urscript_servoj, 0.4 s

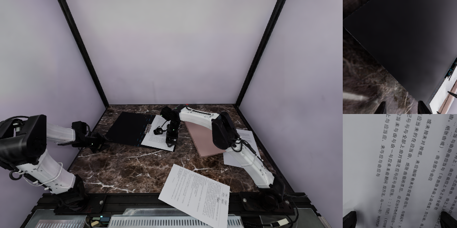R joints 51 150 135 -65 -7 -40, 348 17 15, 1 21 -98, 100 -3 0, 94. L joints 17 90 34 -8 36 -40, 310 391 30, 48 -46 -74, 57 -48 67, 33. Camera -165 3 675, 76 0 -65, 0 -100 -1
servoj([0.8840, 2.6251, 2.3592, -1.1301, -0.1229, -0.6916]) # right
rq_move(5) # right
servoj([0.3000, 1.5636, 0.5948, -0.1459, 0.6287, -0.6957]) # left
rq_move(167) # left

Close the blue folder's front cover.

servoj([0.8845, 2.6634, 2.3407, -1.1512, -0.1026, -0.6874]) # right
rq_move(4) # right
servoj([0.2919, 1.5571, 0.5911, -0.1155, 0.6583, -0.7018]) # left
rq_move(166) # left
